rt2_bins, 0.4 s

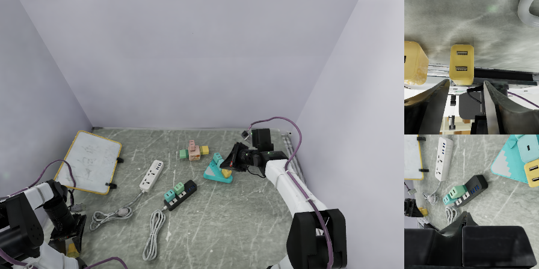R 384 -149 194, 47 64 -61, 7 -72 -69, 0. L 108 397 46, -38 -12 -92, 27 -96 1, 48. Camera -61 -64 864, 67 0 -74, 1 -100 1

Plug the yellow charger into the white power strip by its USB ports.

0 128 128 128 128 128 128 255 128 128 118 128 127 128 121
